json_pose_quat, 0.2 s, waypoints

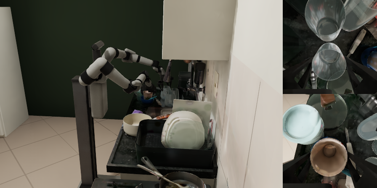R 327 334 86, -10 52 -85, 98 18 -1, 89. L 481 456 95, 24 -23 -94, -70 -71 0, 89. Camera 499 -1749 847, -10 93 -34, 99 11 0
{"right": {"position": [0.327, 0.334, 0.086], "rotation": [0.215, -0.618, -0.736, -0.174], "gripper": 0.089}, "left": {"position": [0.481, 0.456, 0.095], "rotation": [0.063, 0.912, -0.373, 0.158], "gripper": 0.089}}

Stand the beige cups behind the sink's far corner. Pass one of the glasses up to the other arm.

{"right": {"position": [0.327, 0.336, 0.087], "rotation": [0.213, -0.615, -0.738, -0.177], "gripper": 0.088}, "left": {"position": [0.481, 0.456, 0.094], "gripper": 0.088}}
